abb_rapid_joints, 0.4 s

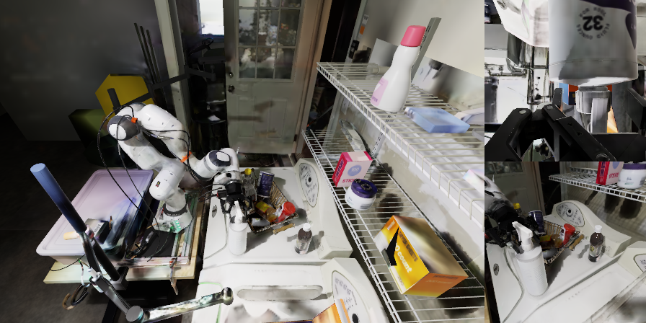R joints -15 -35 6 -163 -81 119 124, 342 -251 218, 13 -92 -37, 99 15 -1, 61. Camera 333 -837 1004, 3 78 -63, 100 -4 0
MoveAbsJ [-15.3,-34.9,6.3,-163.4,-80.6,119.0,123.6], vmax, fine, tool0;
g_MoveTo 60.6;

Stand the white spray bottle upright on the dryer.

MoveAbsJ [-15.3,-36.1,6.1,-163.6,-81.1,119.7,122.9], vmax, fine, tool0;
g_MoveTo 60.1;
